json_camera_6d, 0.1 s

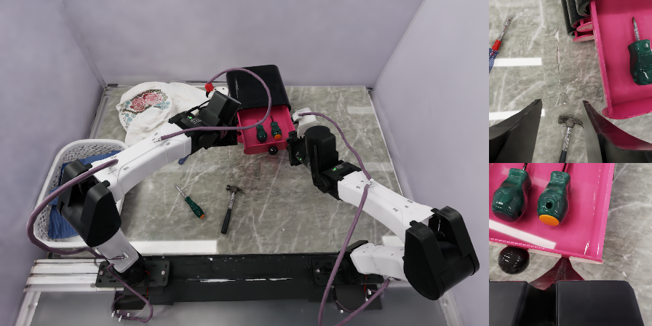R 140 -50 849, -33 -48 81, 93 -31 19, 0. L -63 -80 817, 9 -24 97, 99 -4 -10, 46. Camera 860, 2 -50 -86
{"right": {"position": [0.140, -0.050, 0.849], "rotation": [-0.159, -0.819, -0.551, 0.931, -0.311, 0.193], "gripper": 0.000}, "left": {"position": [-0.063, -0.080, 0.817], "rotation": [-0.067, -0.969, -0.237, 0.994, -0.044, -0.100], "gripper": 0.046}}

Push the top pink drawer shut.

{"right": {"position": [0.129, -0.086, 0.857], "rotation": [-0.152, -0.797, -0.585, 0.924, -0.325, 0.203], "gripper": 0.000}, "left": {"position": [-0.094, -0.087, 0.836], "rotation": [0.050, -0.960, -0.277, 0.983, 0.097, -0.158], "gripper": 0.046}}
